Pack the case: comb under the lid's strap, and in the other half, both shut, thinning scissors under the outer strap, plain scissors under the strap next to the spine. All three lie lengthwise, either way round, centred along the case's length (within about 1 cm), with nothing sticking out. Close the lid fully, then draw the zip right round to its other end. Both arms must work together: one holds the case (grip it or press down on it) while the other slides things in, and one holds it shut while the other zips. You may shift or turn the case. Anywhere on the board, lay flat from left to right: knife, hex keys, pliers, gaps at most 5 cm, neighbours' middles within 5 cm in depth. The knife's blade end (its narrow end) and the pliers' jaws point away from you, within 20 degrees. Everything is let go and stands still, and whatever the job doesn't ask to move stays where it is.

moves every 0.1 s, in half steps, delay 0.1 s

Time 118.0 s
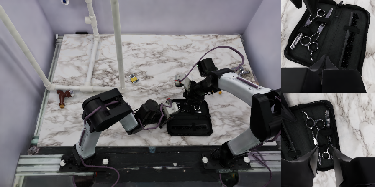C560 R565728369450586513522498598033 L544735350586541531534501406000

R513510462498558490500 L466390470511458480500
R513504473503560490500 L468392463511452480500
R511502480505562491500 L479400470511444478500
R512502482506564493500 L490400476511440474500
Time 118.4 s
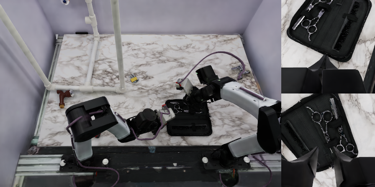C560 R568729360459589519545501589033 L534733341576549544548505412000

R514504481504564494500 L513406473510436472500
R514504481504564494500 L525416471508434471500
R514504481504564494500 L547422468505432470500
R515504479504564494500 L575416467505432464500
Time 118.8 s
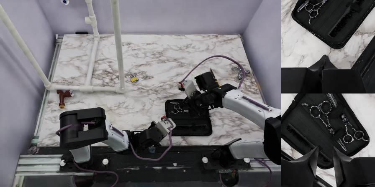C560 R570729353469591527567501574033 L530733332559552561566513426000

R513502488507550495500 L571420484504446462500
R513502488505550496500 L560430484503452464500
R517506482502552495500 L552438485499454466500
R516508485502542495500 L558434488501464465500
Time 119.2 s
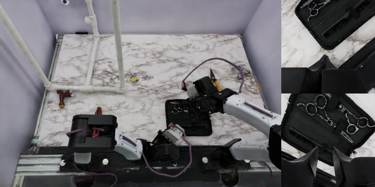C560 R571729349477592533582501557033 L535732327543551575580515443000

R519508477502544495500 L557430486500478463500
R520508475501548493500 L542432496502486462500
R520508470500552494500 L544432502502490462500
R521508472500552494500 L551428499501494461500
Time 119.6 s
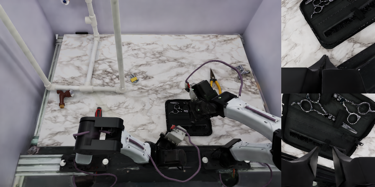C560 R571730344484592535592501540033 L536733325535550579586517451000

R523510476500548494500 L553428498501494461500
R522510485501536493500 L555430497500496463500
R520508485503530492500 L551436497499498466500
R519508488503528492500 L539450495500500472500
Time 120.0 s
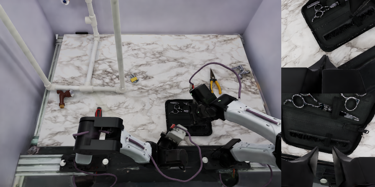C560 R572730339492594534598501521033 L539728326537547580588509454000

R519508484504530494500 L525470497500500483500
R519508484504532494500 L512490497501502491500
R521506487504526494500 L506500498
R517506495505518491500 L502504499
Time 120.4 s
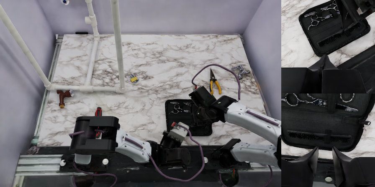C560 R572731336495594534599501511033 L542723325541543581589502454000

R517506500505512491500 L496510500
R516506502505508491500 L494512500500502506500
R514506503506504493500 L491512499500502506500
R514506503506504493500 L491512499500502506500
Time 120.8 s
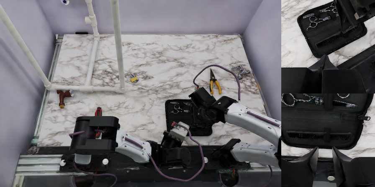C560 R573731335497594534600501506033 L543723325542542581589499454000

R512504504506502493500 L491512499500502506500
R508502503505502496500 L491512499500502506500
R502498506 L493512499
L496510500
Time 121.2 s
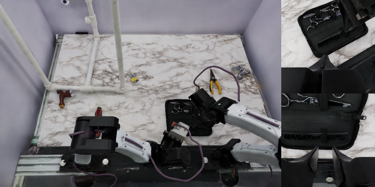C560 R574731335501594535600497504033 L543723325541542581589501454000

L497506499
L499506498
L499506498
L500504500
L500504500
L499504498
L499504498
L500504500
L500504500
hold
